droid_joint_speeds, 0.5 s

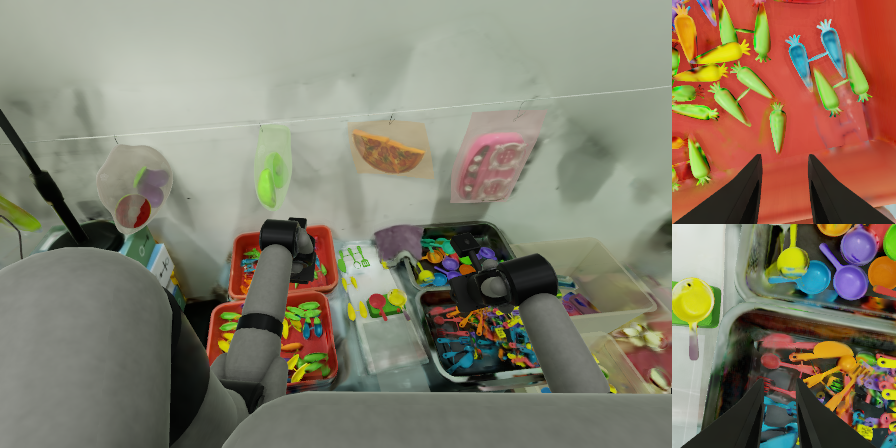R joints 19 22 -4 -131 -5 76 -20, 455 -195 127, 44 13 -89, 28 -96 -1, 21. L joints 3 0 -5 -98 -3 74 -1, 531 160 88, 35 -2 -94, -8 -100 -1, 28. Torso joints 520. Base. Camera 65 59 739, 70 1 -71, 1 -100 -1

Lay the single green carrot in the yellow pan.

[0.00, 0.00, 0.01, 0.00, 0.00, 0.00, 0.00, 0.76, -0.04, 0.00, 0.02, 0.12, -0.01, -0.08, -0.02, 0.69, 0.000, 0.000, 0.000, 0.000]
